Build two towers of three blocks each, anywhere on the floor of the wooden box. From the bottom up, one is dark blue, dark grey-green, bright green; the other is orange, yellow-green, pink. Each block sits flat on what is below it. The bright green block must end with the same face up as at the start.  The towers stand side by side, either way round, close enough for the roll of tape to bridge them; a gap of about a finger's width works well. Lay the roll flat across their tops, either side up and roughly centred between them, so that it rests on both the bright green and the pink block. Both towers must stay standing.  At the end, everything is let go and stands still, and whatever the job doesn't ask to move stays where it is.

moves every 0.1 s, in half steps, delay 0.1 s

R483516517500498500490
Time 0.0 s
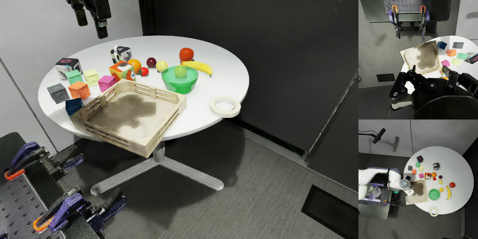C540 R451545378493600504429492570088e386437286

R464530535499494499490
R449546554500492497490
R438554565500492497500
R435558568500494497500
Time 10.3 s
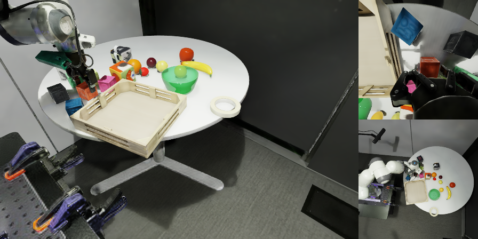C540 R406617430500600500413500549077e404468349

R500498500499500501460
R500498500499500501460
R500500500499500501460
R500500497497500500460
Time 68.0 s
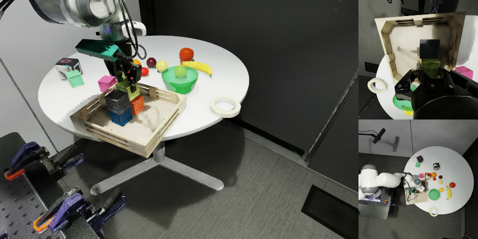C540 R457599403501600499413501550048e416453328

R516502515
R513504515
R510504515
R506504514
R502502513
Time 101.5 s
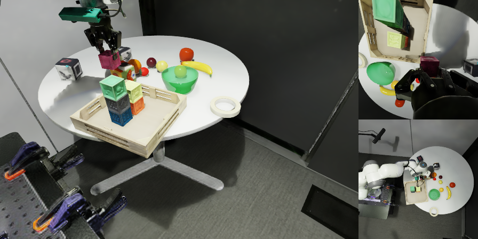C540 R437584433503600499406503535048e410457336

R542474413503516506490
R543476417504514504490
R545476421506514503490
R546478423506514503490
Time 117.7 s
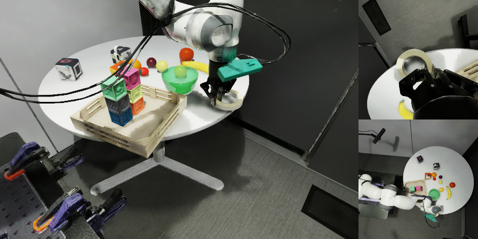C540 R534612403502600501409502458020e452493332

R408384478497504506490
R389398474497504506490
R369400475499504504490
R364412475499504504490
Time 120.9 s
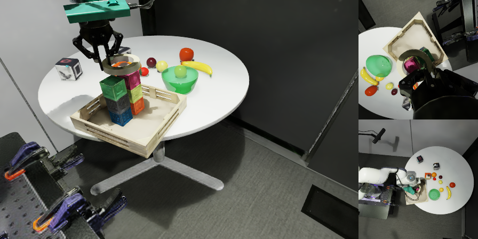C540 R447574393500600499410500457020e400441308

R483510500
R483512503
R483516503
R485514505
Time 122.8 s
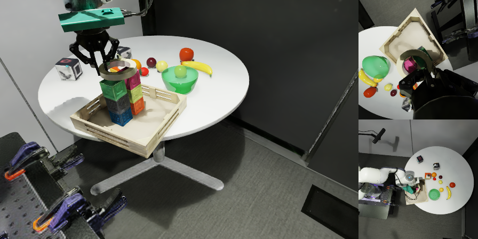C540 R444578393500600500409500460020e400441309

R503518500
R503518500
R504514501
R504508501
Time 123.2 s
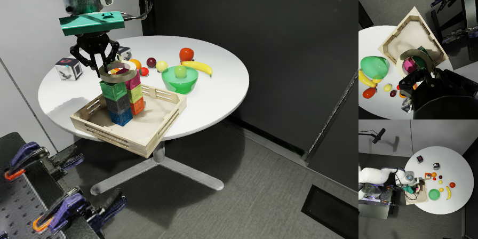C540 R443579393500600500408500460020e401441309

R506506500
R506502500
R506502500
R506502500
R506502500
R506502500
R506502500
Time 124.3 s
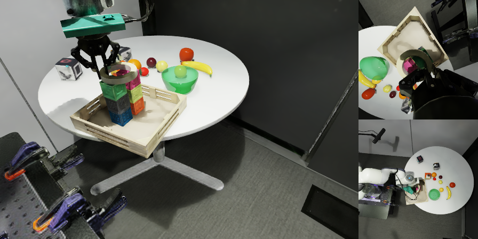C540 R444580392500600500409500459020e402441310

hold
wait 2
R500498503500500500523
R501500501500500500523
R500500500500500500523
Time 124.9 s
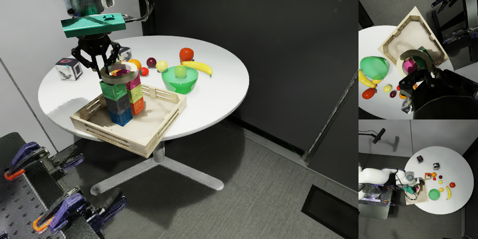C540 R444580393500600500409500460024e402442310

R499500499500500500516
hold
hold
hold
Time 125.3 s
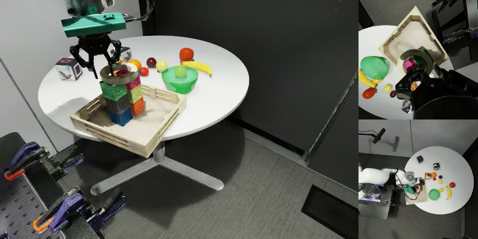C540 R444580393500600500409500459043e402441310

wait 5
R499484499
R499470499
R499444499
R497420497
R497396497
R493382496
R489406495
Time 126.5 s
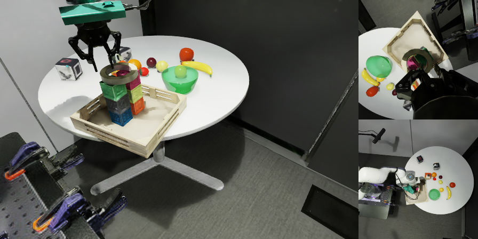C540 R446573393502600499408501460043e399440307

R484438496504496504500
R482468496503496506500
R480486498502496507500
R480492498502496507500
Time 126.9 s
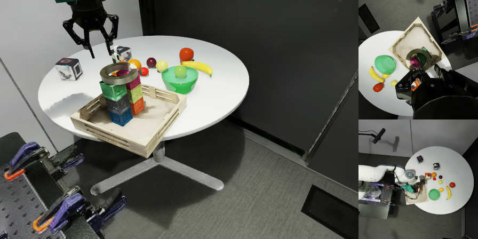C540 R446564393503600499408503461043e394439303

R482492499503496508500
R484490499503496506500
R490490499
R494490497
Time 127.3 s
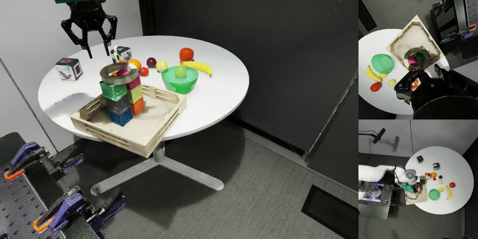C540 R444564393500600500409500459043e394439303

R497492497
R498496496
R501500496
R501502496
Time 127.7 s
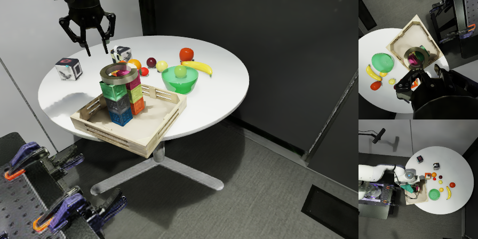C540 R444562393500600500409500459043e393439302

R501504496
R500504497
R501502499
hold
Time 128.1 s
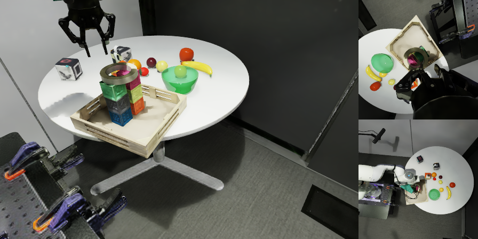C540 R444563392500600500409500459043e393439302

hold
hold
hold
hold
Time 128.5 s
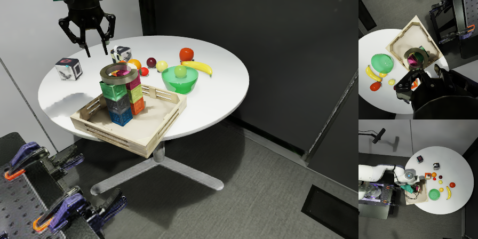C540 R444563392500600500409500459043e393439302

hold
hold
hold
hold
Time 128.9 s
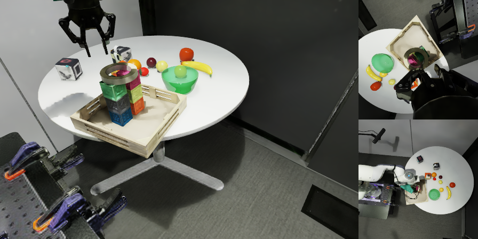C540 R444563393500600500409500459043e393439302

hold
hold
hold
hold
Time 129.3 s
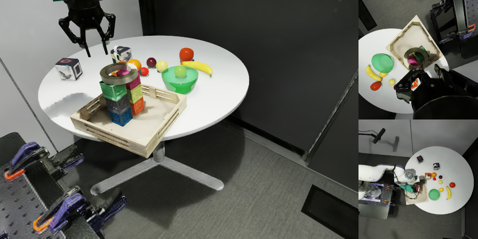C540 R444563393500600500409500459043e393439302

done
